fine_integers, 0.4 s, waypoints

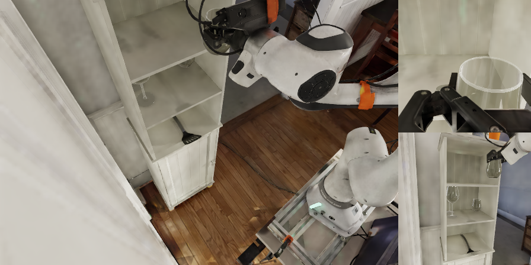R 509 187 1001, 96 -17 -20, -18 -98 0, 75. Camera 79 605 1396, 41 -34 -85, -63 -77 0
50858,18664,100108,23345,-2040,19134,7470

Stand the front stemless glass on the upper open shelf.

59954,18381,99059,23179,-2115,19384,3478
